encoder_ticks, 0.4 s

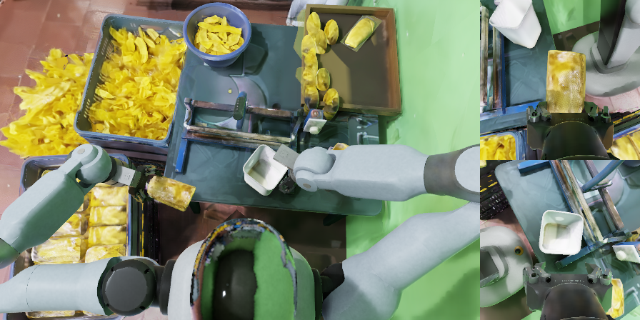R joints 75 55 -119 133 117 -36 21, 334 -137 235, 20 6 -98, 86 -49 15, 82. L joints 144 -5 -94 -122 -11 4 62, 278 285 178, 3 -36 -93, -96 26 -13, 74. Camera 47 9 1297, 29 1 -96, 6 -100 1
2906,2670,695,3563,3375,1640,2285,82,3691,1992,973,665,1928,2099,2754,74

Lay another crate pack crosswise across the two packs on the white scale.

2862,2905,848,3534,3641,1733,2432,83,3687,2252,959,684,1860,2201,2677,33
